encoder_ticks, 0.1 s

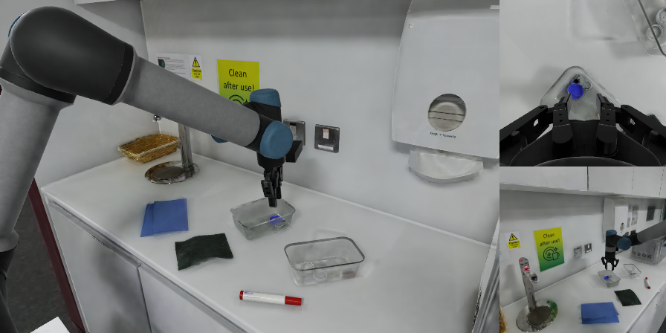R joints -193 -58 88 -124 -93 54, 690 -31 101, 5 -7 -100, -92 -40 -2, 39. Camera 45 -556 573, 66 63 -41, 68 -73 -3
-143,1387,3051,639,988,2661,39

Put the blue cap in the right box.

-110,1400,3042,634,986,2635,39
